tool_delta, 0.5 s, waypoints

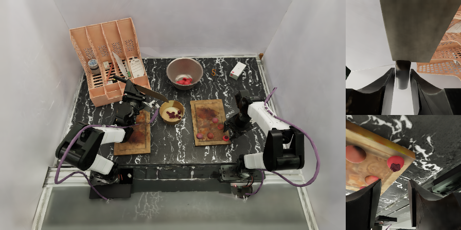R 273 898 388, -1 100 -1, 53 0 -85, 42. L -206 744 573, 12 -4 99, -31 95 8, 22. Camera 971, -1 88 48, 100 1 0

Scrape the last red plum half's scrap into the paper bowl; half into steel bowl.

R507495524501501499501 L500500500500500500478
